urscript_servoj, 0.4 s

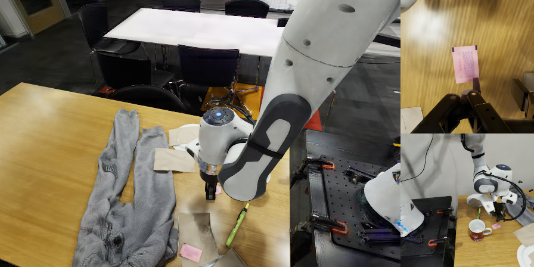R joints 12 39 -3 -130 16 169 -20, 508 51 43, 1 1 -100, -20 98 1, 44. Camera 453 402 696, 17 -67 -72, -97 -25 1
servoj([0.2010, 0.6892, -0.0611, -2.2613, 0.2811, 2.9564, -0.3418])
rq_move(126)

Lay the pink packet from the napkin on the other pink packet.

servoj([0.4008, 0.6347, -0.1394, -2.2444, 0.3019, 2.8653, -0.1091])
rq_move(128)
